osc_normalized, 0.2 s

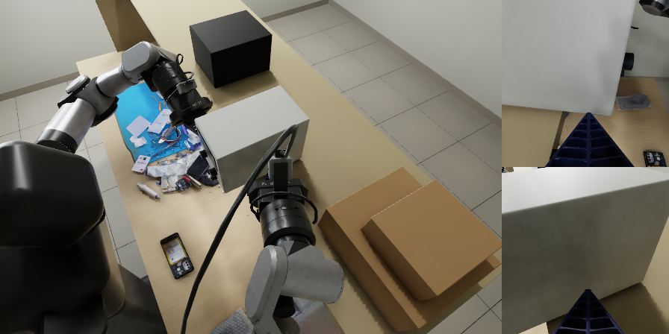R 486 -82 517, 40 86 -31, 91 -41 1, 0. L 399 105 472, 10 -95 -31, -99 -11 0, 0. Camera 261 -369 1060, 28 48 -83, 87 -49 1

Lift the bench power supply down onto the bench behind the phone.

[-0.056, 0.006, -0.055, 0.000, 0.008, 0.081, 1.00, 0.023, -0.002, -0.007, 0.009, -0.001, -0.023, 1.00]
